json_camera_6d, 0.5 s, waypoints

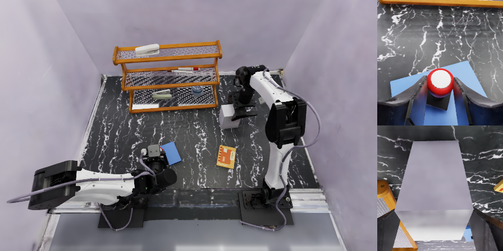R 216 -70 909, 0 51 86, 11 85 -51, 91. L -133 115 826, -7 -76 64, 99 -11 -2, 35. Camera 853, -2 -51 -86
{"right": {"position": [0.216, -0.070, 0.909], "rotation": [0.994, -0.095, 0.052, 0.108, 0.855, -0.508], "gripper": 0.091}, "left": {"position": [-0.133, 0.115, 0.826], "rotation": [-0.084, -0.636, -0.767, 0.994, -0.106, -0.020], "gripper": 0.035}}

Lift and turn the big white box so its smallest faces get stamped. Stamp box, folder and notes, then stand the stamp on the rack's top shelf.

{"right": {"position": [0.217, -0.061, 0.920], "rotation": [0.993, -0.109, 0.046, 0.117, 0.846, -0.520], "gripper": 0.092}, "left": {"position": [-0.137, 0.135, 0.845], "rotation": [0.003, -0.708, -0.706, 1.000, -0.014, 0.018], "gripper": 0.000}}
